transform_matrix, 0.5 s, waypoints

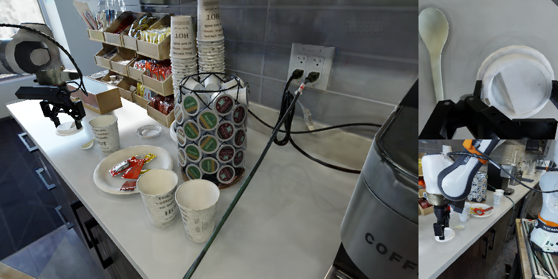R 519 184 44, -1 2 -100, -29 96 2, 79. Camera 2 -615 456, 78 35 -52, 40 -92 -3
matrix: -0.958 -0.285 -0.007 0.519 -0.285 0.958 0.018 0.184 0.002 0.020 -1.000 0.044; gripper: 0.079

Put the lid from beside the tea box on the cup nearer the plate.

matrix: -0.957 -0.291 -0.002 0.485 -0.291 0.957 0.008 0.118 -0.001 0.008 -1.000 0.129; gripper: 0.038
